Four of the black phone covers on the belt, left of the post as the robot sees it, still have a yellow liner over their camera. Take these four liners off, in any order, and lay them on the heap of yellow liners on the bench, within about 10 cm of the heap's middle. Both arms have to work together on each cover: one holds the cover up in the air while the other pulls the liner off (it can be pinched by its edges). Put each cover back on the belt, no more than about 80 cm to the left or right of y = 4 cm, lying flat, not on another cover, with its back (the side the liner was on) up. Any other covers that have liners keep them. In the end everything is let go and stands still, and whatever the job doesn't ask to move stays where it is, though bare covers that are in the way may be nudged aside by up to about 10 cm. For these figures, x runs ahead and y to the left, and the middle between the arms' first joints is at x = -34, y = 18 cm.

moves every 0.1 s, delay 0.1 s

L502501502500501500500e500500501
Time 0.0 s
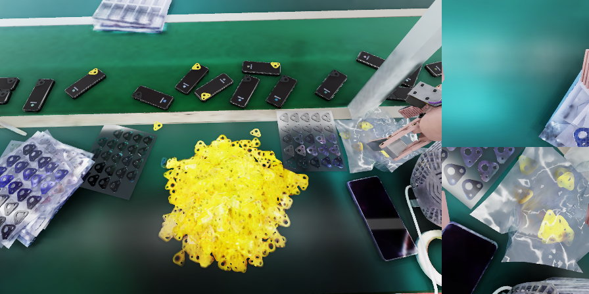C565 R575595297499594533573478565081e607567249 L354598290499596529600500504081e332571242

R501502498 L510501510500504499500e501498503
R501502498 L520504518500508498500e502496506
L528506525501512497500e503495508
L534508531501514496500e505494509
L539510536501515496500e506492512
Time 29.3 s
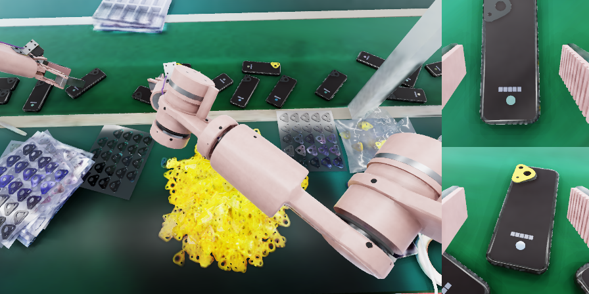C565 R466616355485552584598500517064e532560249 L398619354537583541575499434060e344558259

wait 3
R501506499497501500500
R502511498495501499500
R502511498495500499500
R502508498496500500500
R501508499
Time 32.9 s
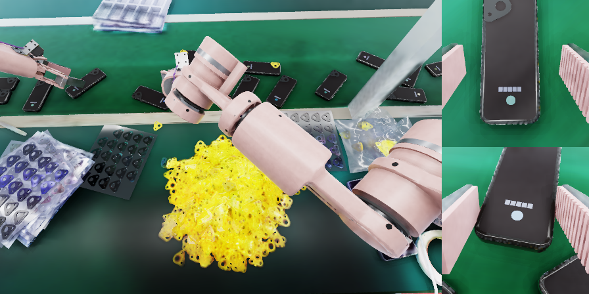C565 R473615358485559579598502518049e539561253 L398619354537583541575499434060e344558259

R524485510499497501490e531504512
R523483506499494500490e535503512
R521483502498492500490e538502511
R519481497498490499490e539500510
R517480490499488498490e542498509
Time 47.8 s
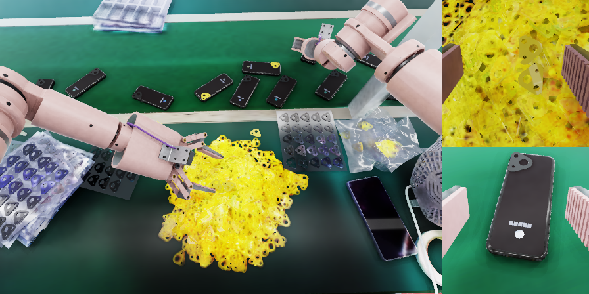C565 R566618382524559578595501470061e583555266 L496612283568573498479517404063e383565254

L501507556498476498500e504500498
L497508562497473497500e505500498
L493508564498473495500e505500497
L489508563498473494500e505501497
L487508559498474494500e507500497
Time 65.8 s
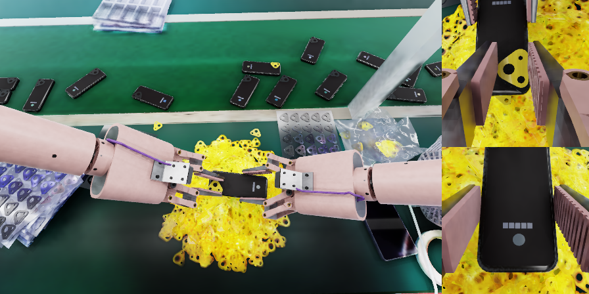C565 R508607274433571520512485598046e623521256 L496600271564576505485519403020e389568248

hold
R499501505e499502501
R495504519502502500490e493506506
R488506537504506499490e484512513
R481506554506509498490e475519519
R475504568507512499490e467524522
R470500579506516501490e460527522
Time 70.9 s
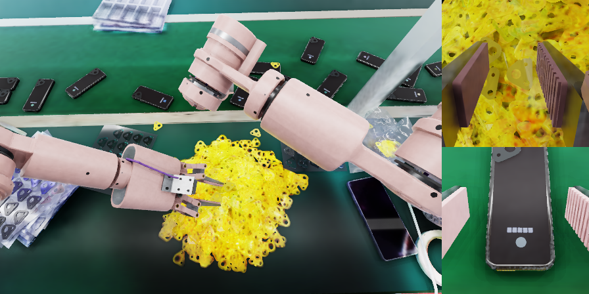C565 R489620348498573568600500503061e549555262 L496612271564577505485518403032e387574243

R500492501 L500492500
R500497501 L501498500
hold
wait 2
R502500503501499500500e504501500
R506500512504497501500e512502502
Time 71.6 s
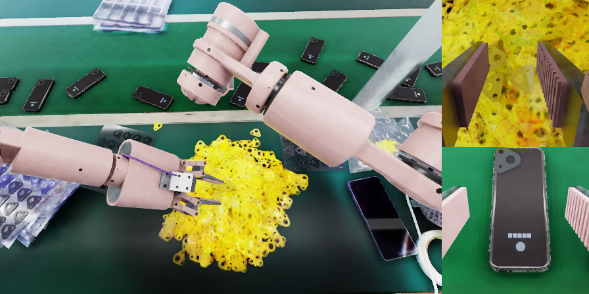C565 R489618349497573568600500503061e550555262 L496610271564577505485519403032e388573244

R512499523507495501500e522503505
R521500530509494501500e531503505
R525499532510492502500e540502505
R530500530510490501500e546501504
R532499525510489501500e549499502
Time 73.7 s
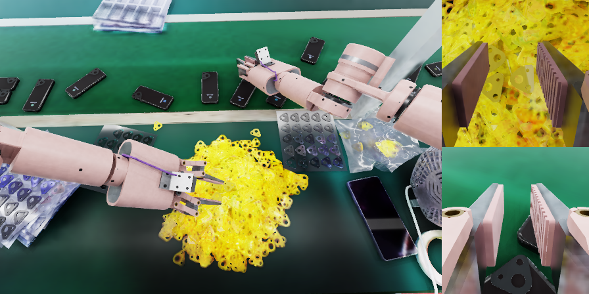C565 R511617367463546581591500542011e592554263 L496610271564576505485518403032e388573244

R488502496
R486502495
R491502496
R496504498
R499506500
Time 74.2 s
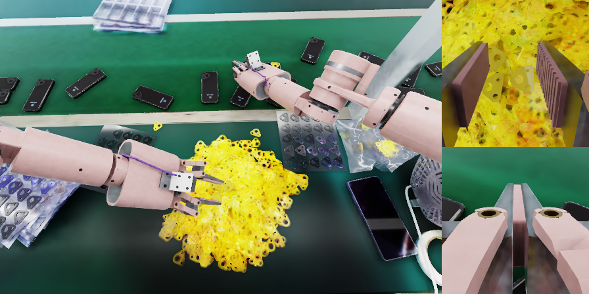C565 R507618365463546581591499541000e588557263 L496610271564576505485518403032e388573244

R500507500
R500507500
R500509500
R500510500
R500508499
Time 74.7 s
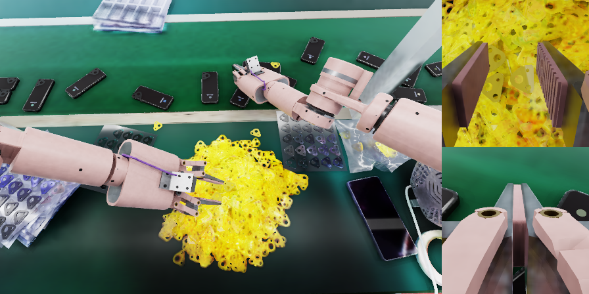C565 R507622365464546581591499541000e587559262 L496610271564576505485518403032e388573244

R500505499
R505502498
R511500497
R515500497
R515500496
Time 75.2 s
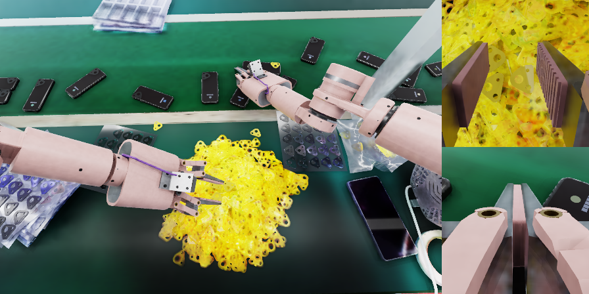C565 R509623365463546581591500541000e589560261 L496610271564576505485518403032e388573244

R511501497
R505500505500502500500
R502499512500504500500
R501499514500505501500
R501499511500504501500
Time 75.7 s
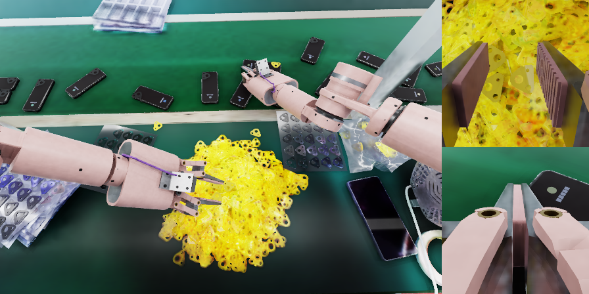C565 R514624368467546582593500537000e589560261 L496610271564576505485518403032e388573244

R502499511500504500500
R504500512500504500500
R505500513500504500500
R505500511499504500500
R504500510500504500500
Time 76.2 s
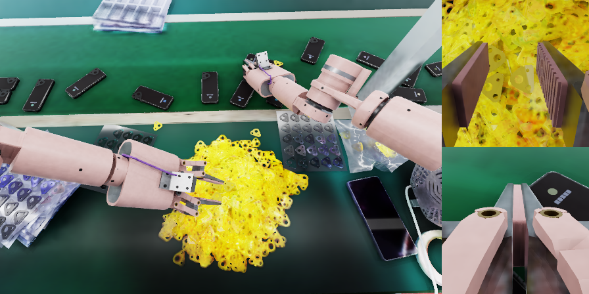C565 R515623373473546584595500531000e584560262 L496610271564576505485518403032e388573244

R506499511500504500500
R507500511500505500500
R506500510500504500500
R506500509500503500500
R509500510500504500500
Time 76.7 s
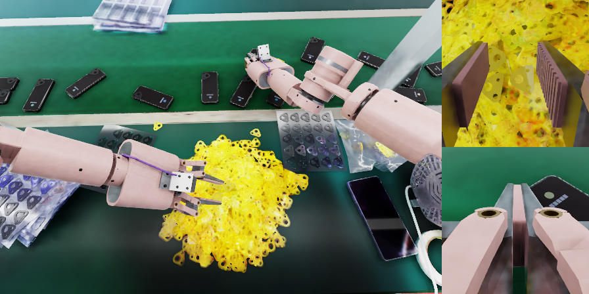C565 R518623379479546586597500524000e578559263 L496610271564576505485518403032e388573244

R510500510500505500500
R507500508500504500500
R509500507500504500500
R511500507500504500500
R512501508500505500500
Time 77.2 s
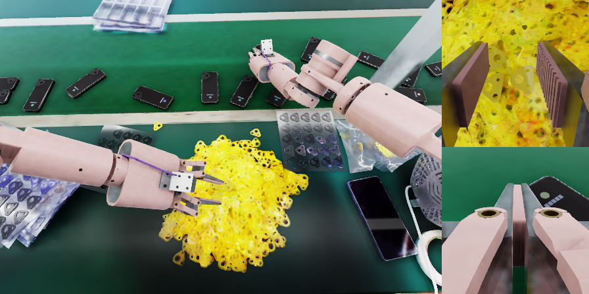C565 R522622384485546588599501516000e574559264 L496610271564576505485518403032e388573244

R510501507500504500500
R510501505500503500500
R513500505500504500500
R514501505499505500500
R512501504499504500500
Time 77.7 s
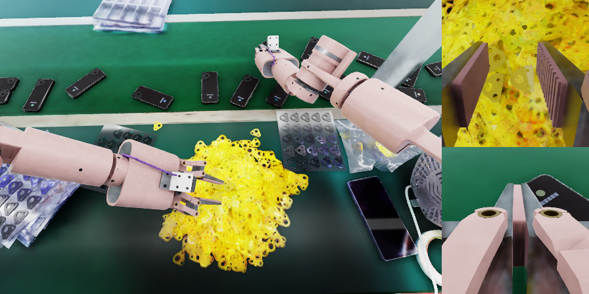C565 R528622387492546589600501509000e571558264 L496610271564576505485518403032e388573244

R511501502500504500500
R514502502500505500500
R514501502500505500500
R513501502500504500500
R513503500500504500500
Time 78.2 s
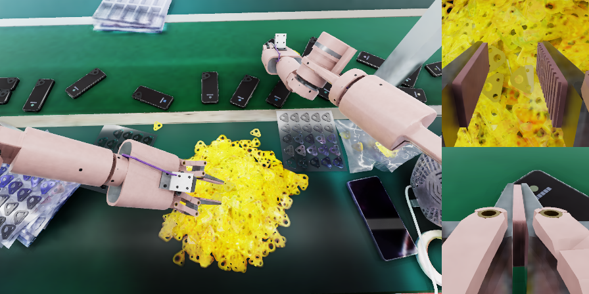C565 R535623389499546589600501500000e569558265 L496610271564576505485518403032e388573244

R514503500500505500500
R515504500500505499500
R510503499500503499500
R503496499
R500490499
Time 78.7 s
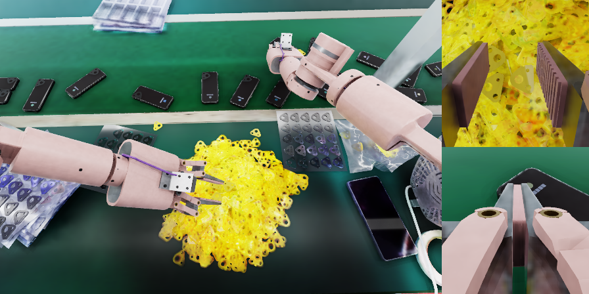C565 R541623390506546589600501493000e569558264 L496610271564576505485518403032e388573244

R500489500
R501492495498500501540
R505495491497500501540
R506496491497500500540
R506498491497500500538
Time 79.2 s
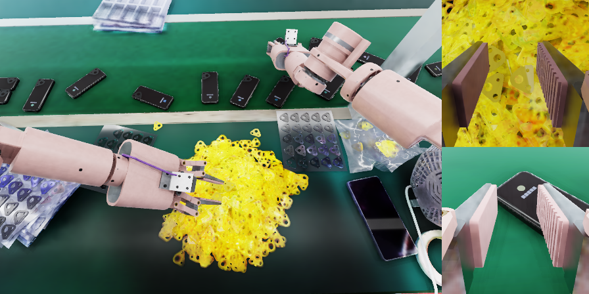C565 R542619387506549587600501493033e575558265 L496610271564576505485518403032e388573244

R504497492498500500524
R505498492498500500512
R503499494
R504499495498500500500
R503499495
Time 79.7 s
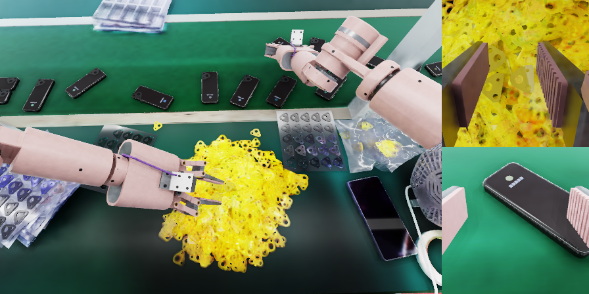C565 R545619383506552585600501493063e581557264 L496610271564576505485518403032e388573244

R503498495499501500500
R503498495498501500500
R502498496
R502499497
R501499497499500500500
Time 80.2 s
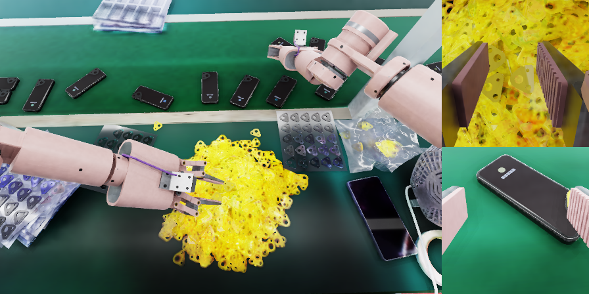C565 R546618380507555584600500492063e584556264 L496610271564576505485518403032e388573244

R502499497
R502499497
R501500497499500500500
R501500498
R502499498
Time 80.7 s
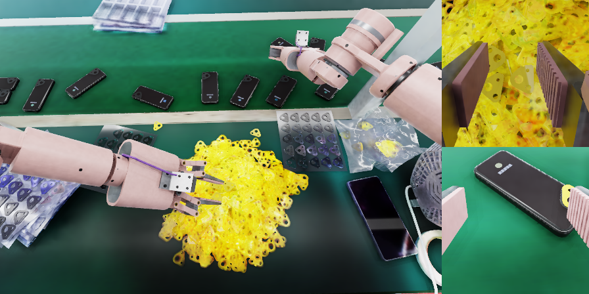C565 R547618379507556582600500492063e586556264 L496610271564576505485518403032e388573244

R501499498
R501499498499500500500
R501500498
R501499498
R501499498
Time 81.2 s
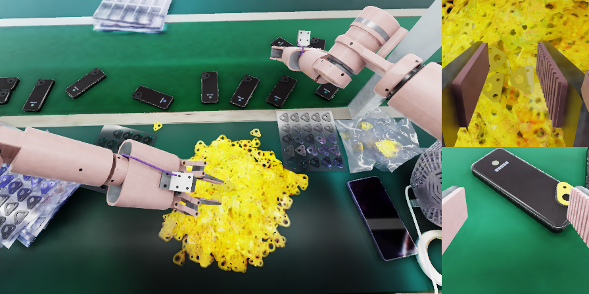C565 R547617378507557582600500492063e587555264 L496610271564576505485518403032e388573244

R501499498499500501500
R501500498
R501499498
hold
hold
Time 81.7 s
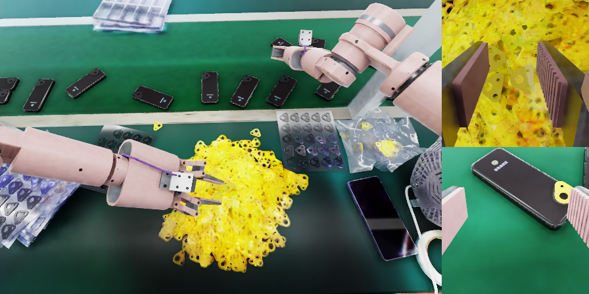C565 R548617377506558582600501492063e589555264 L496610271564576505485518403032e388573244

hold
hold
hold
R504500505500500500460
R509501509500501500460
R511501510500502499460
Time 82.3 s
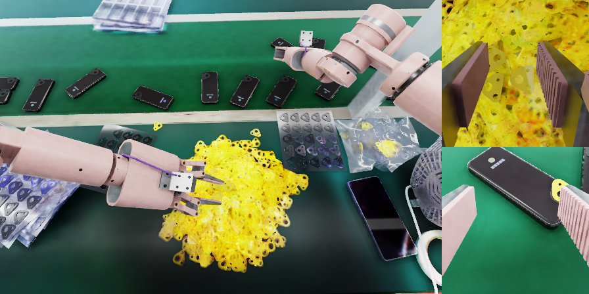C565 R549617378507558581600501491044e589555264 L496610271564576505485518403032e388573244

R509500510501502499467
R508500510501502500481
R505501506
R506500507501501500500
R508500509
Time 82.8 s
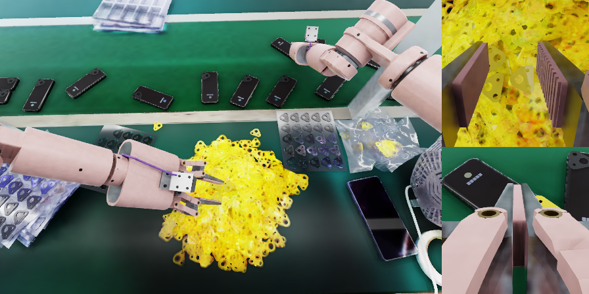C565 R554618382510557582599500488000e586554265 L496610271564576505485518403032e388573244

R509501510501502500500
R509500511
R509500510501502500500
R506500506
R505501506
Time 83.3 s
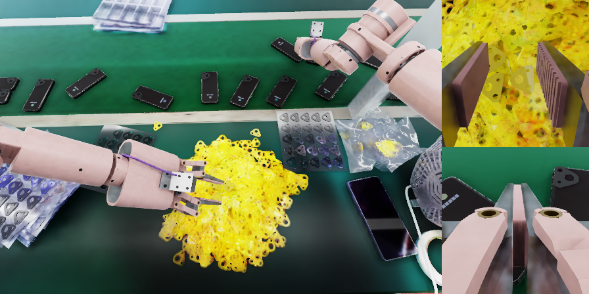C565 R559618388512556582599500485000e583553266 L496610271564576505485518403032e388573244

R508500509501502500500
R510500510
R507501510501502500500
R509501511
R504500506
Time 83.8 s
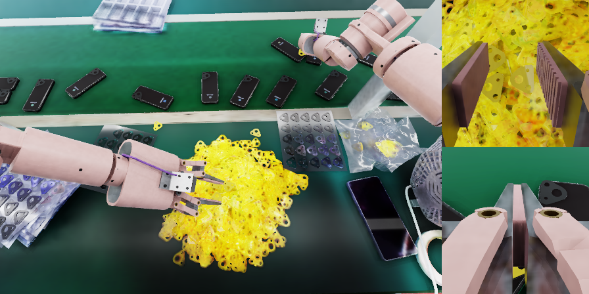C565 R563619393515554583598500482000e579552268 L496610271564576505485518403032e388573244

R501505501
R500512500
R500509500
R499506500
R499508500
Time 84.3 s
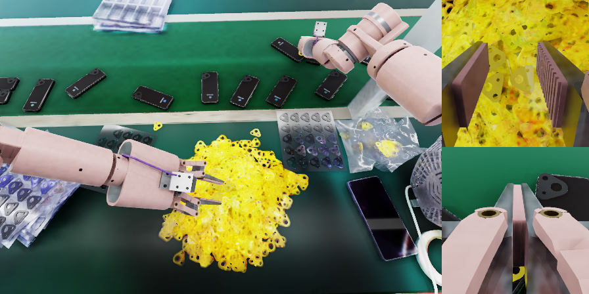C565 R564622394515554583598500482000e575551268 L496610271564576505485518403032e388573244

R500508499
R500505500
R498503496
R495502492
R495502489497499500500
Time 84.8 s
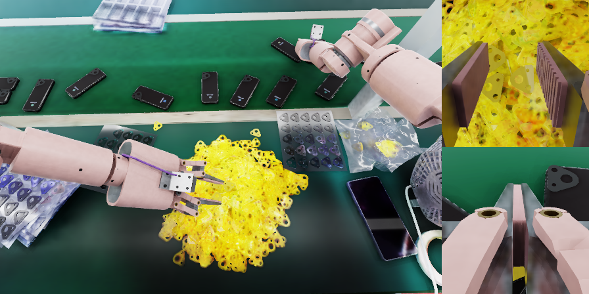C565 R562624392514554583598501482000e574552268 L496610271564576505485518403032e388573244

R495501488495499500500
R494500488494499501500
R494500489495499501500
R494499490495499501500
R492499490494499501500
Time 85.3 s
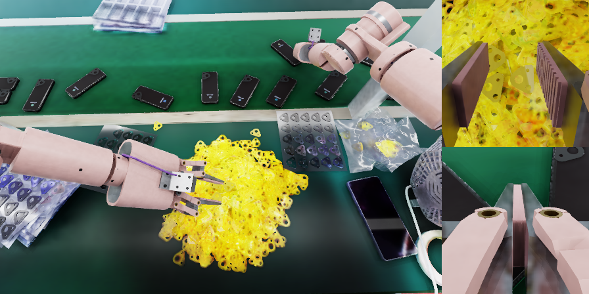C565 R559624387513561578599500484000e580553267 L496610271564576505485518403032e388573244

R491498489494499501500
R492498490495499501500
R492500492498497501500
R490501492500495500500
R490502492500495500500
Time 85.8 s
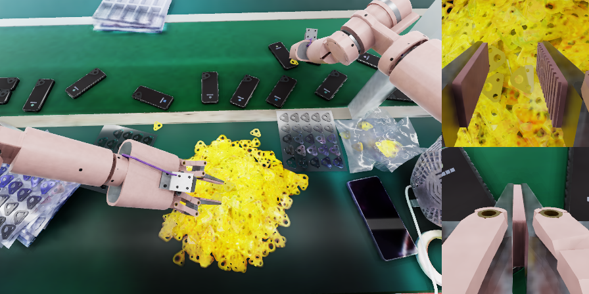C565 R555624381509567573599501487000e583551267 L496610271564576505485518403032e388573244

R491503493499496500500
R491501493
R489499493500498500500
R487499494
R489500495
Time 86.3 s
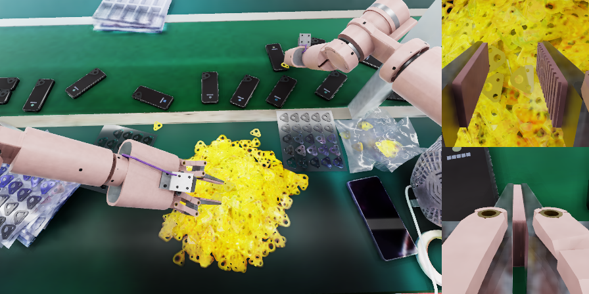C565 R549624377505568573600501493000e585553266 L496610271564576505485518403032e388573244

R489499495
R487499495
R486499496
R488499496
R487499497
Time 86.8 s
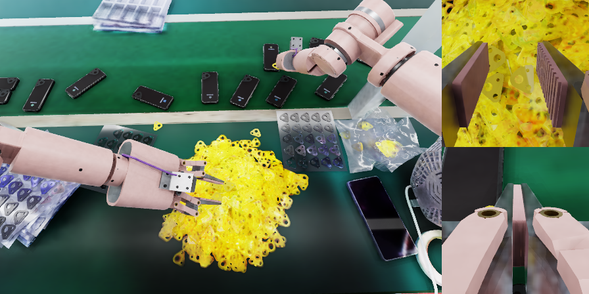C565 R543624375505568573600501493000e583553266 L496610271564576505485518403032e388573244

R486500498
R485501498
R487501498
R494494499
R501488500
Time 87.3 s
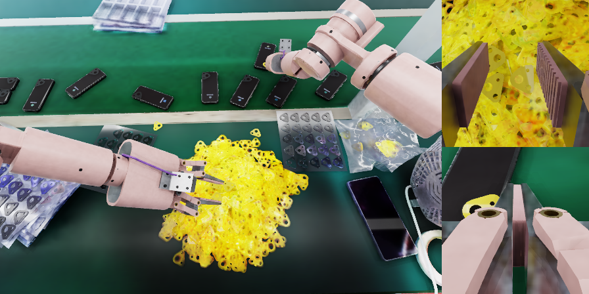C565 R537624373504568573600501493000e579554267 L496610271564576505485518403032e388573244

R504486501
R498491501500498500540
R493496501500496500540
R492498501500496500540
R493498502500496500538
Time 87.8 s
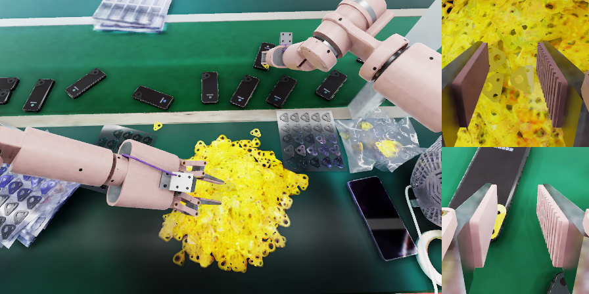C565 R535620373502568573600501497033e580552267 L496610271564576505485518403032e388573244

R493498502500497500524
R495498501499498500513
R495498500499498500500
R496498501500498500500
R496498501500498500500
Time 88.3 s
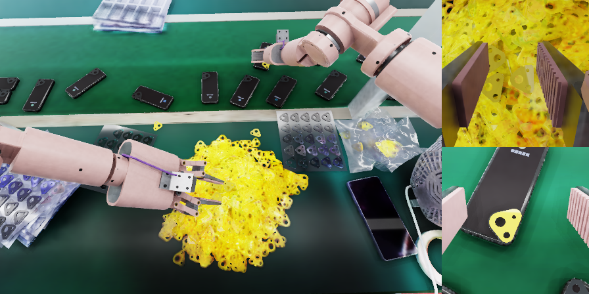C565 R533619374498569573600500502064e580551268 L496610271564576505485518403032e388573244

R496499501500498500500
R496499501
R497499501500498500500
R497499500
R497499500
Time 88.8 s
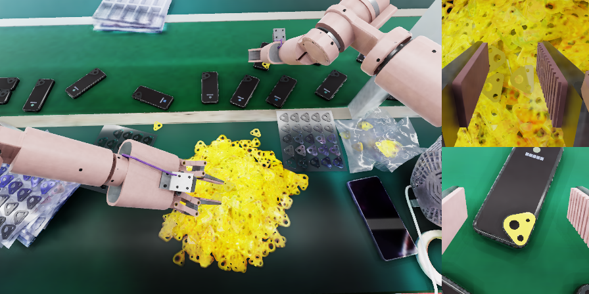C565 R530618374495569573600501506064e580551268 L496610271564576505485518403032e388573244

R497499501500499500500
R497499501
R498499500500498500500
R497499500
R498499501
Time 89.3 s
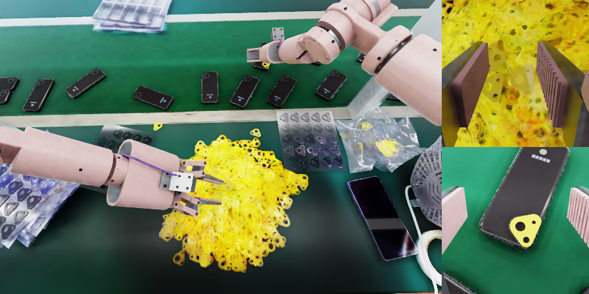C565 R529618374494569572600501508064e580550268 L496610271564576505485518403032e388573244

R498499501500499500500
R497499500
R498499500499499500500
R498499500
R498499501500499500500
